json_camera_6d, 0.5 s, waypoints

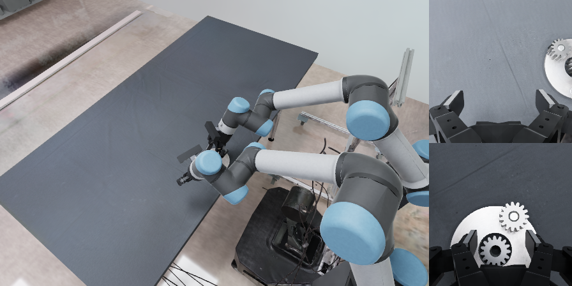R -12 46 1239, -39 69 61, -41 -73 55, 57. L -91 129 1089, -27 25 93, 80 -47 36, 85. Camera 1081, 0 -60 -80
{"right": {"position": [-0.012, 0.046, 1.239], "rotation": [-0.825, 0.035, -0.564, -0.408, -0.727, 0.552], "gripper": 0.057}, "left": {"position": [-0.091, 0.129, 1.089], "rotation": [-0.531, -0.844, 0.076, 0.805, -0.474, 0.358], "gripper": 0.085}}

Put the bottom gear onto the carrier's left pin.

{"right": {"position": [-0.003, 0.044, 1.234], "rotation": [-0.817, 0.030, -0.575, -0.413, -0.727, 0.549], "gripper": 0.057}, "left": {"position": [-0.091, 0.129, 1.088], "rotation": [-0.532, -0.843, 0.078, 0.805, -0.475, 0.355], "gripper": 0.085}}
